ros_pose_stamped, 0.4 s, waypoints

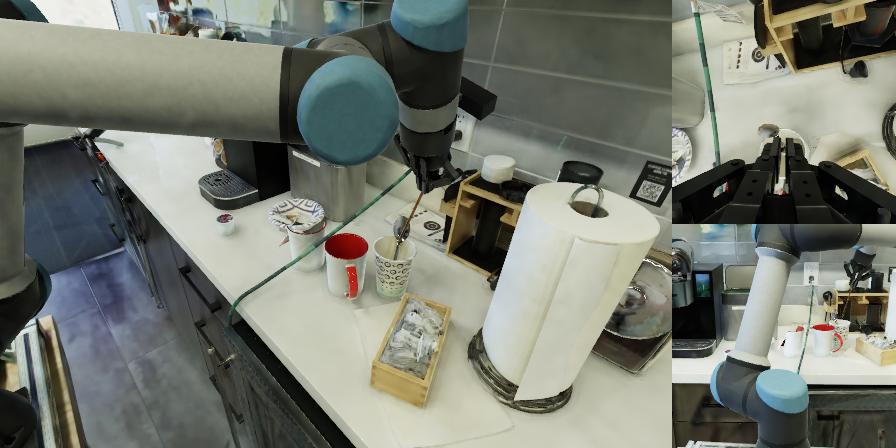R 701 -263 279, 43 20 -88, -6 -97 -25, 5. Camera 225 -577 555, 55 63 -55, 75 -66 1
pose: {position: {x: 0.7013, y: -0.2627, z: 0.2786}, orientation: {x: -0.967, y: 0.060, z: -0.217, w: 0.118}}
gripper: {position: 0.0049}

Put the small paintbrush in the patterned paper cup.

pose: {position: {x: 0.7119, y: -0.2790, z: 0.2545}, orientation: {x: -0.967, y: 0.063, z: -0.215, w: 0.119}}
gripper: {position: 0.0000}
